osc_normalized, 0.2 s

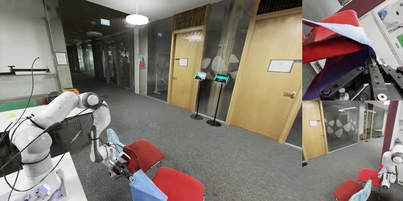R 421 -274 755, 21 -98 -6, -51 -16 84, 3. Camera 97 -784 1495, 64 71 -30, 75 -66 3

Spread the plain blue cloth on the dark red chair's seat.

[-0.001, -0.003, 0.001, 0.000, 0.000, 0.000, 1.00]
